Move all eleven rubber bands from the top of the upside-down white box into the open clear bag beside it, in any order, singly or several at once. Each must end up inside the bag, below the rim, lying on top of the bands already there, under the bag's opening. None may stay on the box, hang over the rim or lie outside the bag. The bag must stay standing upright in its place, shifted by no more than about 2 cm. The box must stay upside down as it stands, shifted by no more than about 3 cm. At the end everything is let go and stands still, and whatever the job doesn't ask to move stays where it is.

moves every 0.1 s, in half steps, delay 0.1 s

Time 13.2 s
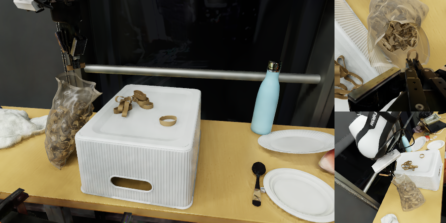C527 R430548413499600501430498571006e428441299

R487478483
R491478482
R495480484
R495480484
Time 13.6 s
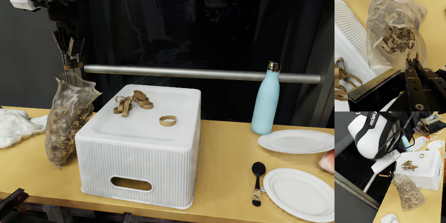C527 R429547412499600501430498571006e427440298

R495480484
R494480486
R496486486
R499492491
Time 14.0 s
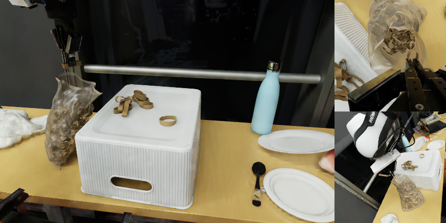C527 R429545411500600501431499573006e427440297

R501500496
hold
R501504503
R501504503
